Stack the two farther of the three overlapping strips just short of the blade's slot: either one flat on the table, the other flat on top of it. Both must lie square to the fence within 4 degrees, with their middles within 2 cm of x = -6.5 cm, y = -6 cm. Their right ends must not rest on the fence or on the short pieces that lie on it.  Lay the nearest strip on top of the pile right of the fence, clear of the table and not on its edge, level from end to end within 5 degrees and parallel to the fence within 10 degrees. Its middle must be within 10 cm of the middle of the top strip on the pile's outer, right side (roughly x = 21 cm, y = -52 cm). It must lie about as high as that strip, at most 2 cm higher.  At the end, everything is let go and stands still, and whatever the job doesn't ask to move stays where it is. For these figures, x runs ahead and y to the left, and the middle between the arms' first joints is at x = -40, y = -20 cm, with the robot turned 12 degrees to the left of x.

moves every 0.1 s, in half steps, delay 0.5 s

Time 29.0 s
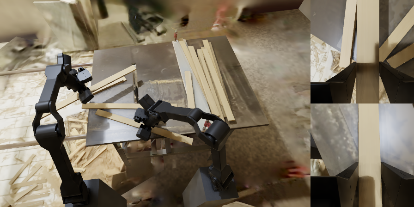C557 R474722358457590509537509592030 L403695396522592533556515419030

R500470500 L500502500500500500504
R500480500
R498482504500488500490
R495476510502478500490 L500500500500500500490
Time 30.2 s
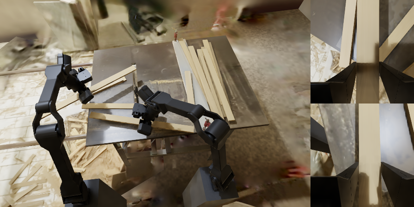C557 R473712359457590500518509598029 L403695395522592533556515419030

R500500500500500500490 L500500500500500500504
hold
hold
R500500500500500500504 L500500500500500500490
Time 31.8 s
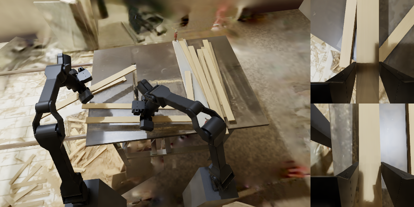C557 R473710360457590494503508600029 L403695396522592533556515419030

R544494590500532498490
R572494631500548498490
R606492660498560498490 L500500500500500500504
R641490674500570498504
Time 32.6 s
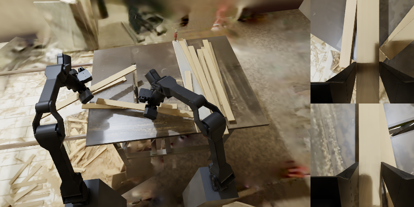C557 R482709381458590505528507596029 L403695396522592533556515419029

R737496588500574500504 L500500500500500500504
R720496559502566502500
R690500534502556502490
R643500517500542500490 L500500500500500500490
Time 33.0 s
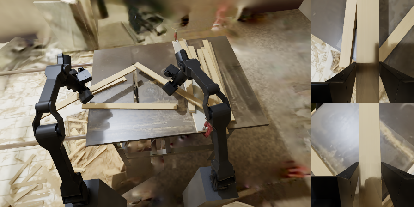C557 R523707420469591528578506563029 L403695396522592533556515419030

R584500506500524500490
R532500501500508500504
L500500500500500500504
R498500500500500500490
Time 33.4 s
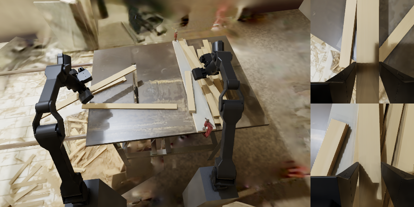C557 R567707435486591540598506520029 L403695395522592533556515419030

hold
L500500500500500500490
R500498500500500500504
R498500500
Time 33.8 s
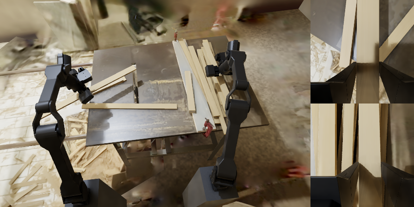C557 R578707436490591541599506510029 L403695395522592533556515419029

R500498500500500500490 L500500500500500500504
R498502500
hold
R502500500500500500504 L500500500500500500490
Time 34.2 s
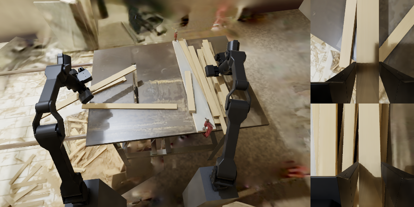C557 R578707436490591541599506510029 L403695395522592533556515419030

hold
R500500500500500500490
L500500500500500500504
hold
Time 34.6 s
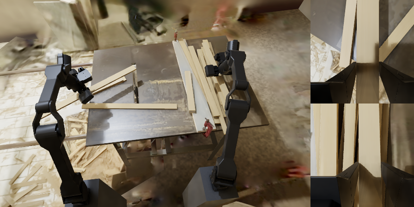C557 R578707436490591541599506510029 L403695395522592533556515419030

R500500500500500500504
L502500500500500500490
R500500500500500500490
hold
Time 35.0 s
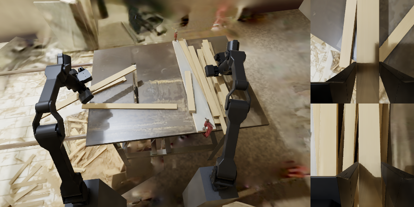C557 R578707436490591541599506510029 L403695395522592533556515419029

L500500500500500500504
R500500500500500500504
hold
R500500500500500500490 L518508498500504500490
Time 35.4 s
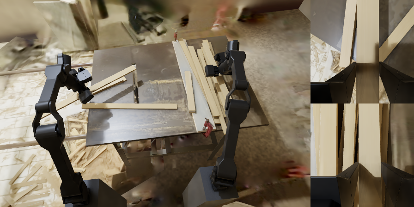C557 R578707436490591541599506510029 L403695395522592533556515419030

L567524490498514498490
L629544474494528497490
R500500500500500500504 L672564448492540495504
L686574421490546495500
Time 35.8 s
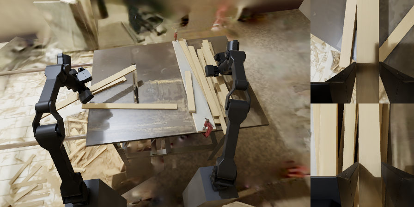C557 R578707436490591541599506510029 L403695395522592533556515419030

R500500500500500500490 L682574398490546495500
L655568390490542497490
L614556398492534499490
R500500500500500500504 L566532434496522500490
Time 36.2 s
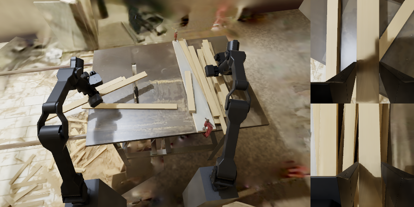C557 R578707436490591541599506510029 L424702390529592526542512410029

L527514472498508500504
R500502500500500500490 L504502496
hold
L498498502500500500490
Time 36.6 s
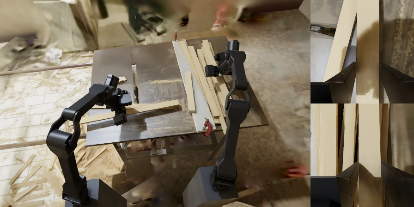C557 R578707436490591541599506510029 L455715370536593510514505401030

R500500500500500500504
hold
R502500498500502500490 L500502500500500500504
hold
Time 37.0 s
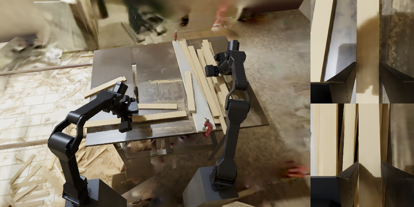C557 R578707436490591541599506510029 L458717367536593508510505401030

hold
R500500500500500500504 L500500498500500500490
hold
R500500500500500500490
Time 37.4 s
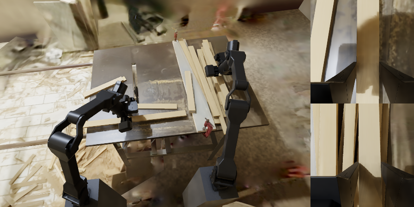C557 R578707436490591541599506510029 L458717367536593508510505401029

L500500500500500500504
hold
R500514500500500500504 L501508508
R498524500 L501518516500500500490
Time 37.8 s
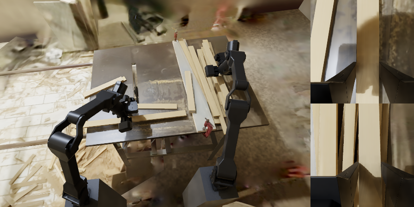C557 R578707436491591541599506510029 L458717367536593508510505401030

R498520500500500500490 L501516514
R496518500 L501514514
R498520500 L503516516500500500504
R500524500500500500504 L501518510
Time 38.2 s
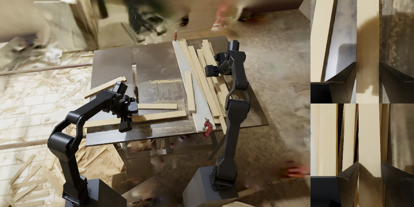C557 R578708436491591541599506510029 L458717367537593508510505401030

R500516500 L500518504
R502512500500500500490 L500512502500500500490
R500510498 L500510502
R500504500500500500519 L500506500500500500519
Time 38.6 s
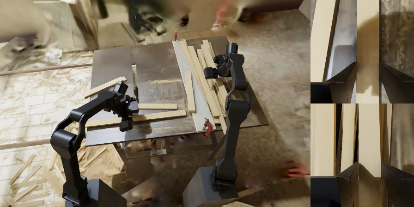C557 R577712436491591541599506510029 L458721370537593508510505401029

R500502498498500500520 L498502502500500500520
R502500500500500500515 L498502500500500502514
hold
hold
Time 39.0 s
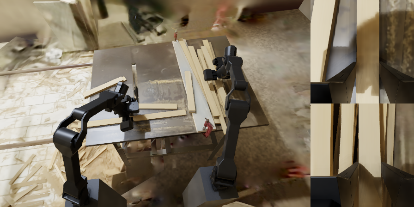C557 R577715436491591541599506510029 L458723371537593508510505401030

hold
hold
R498488500500502498500 L498492502
R502476498501504494500 L498486504
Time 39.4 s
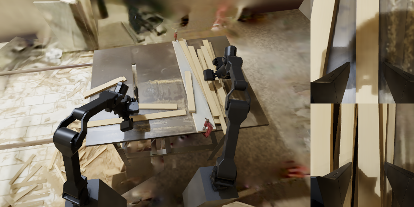C557 R577715436491591541599506510049 L458723371537593508510505401048

R500470500501504490500 L497478508
R500468502501504490500 L497478508500502498500
R500480502501504494500 L499484506
R500484502502504496538 L497488514498504500500
R500484502502502496538 L492492521496504500500
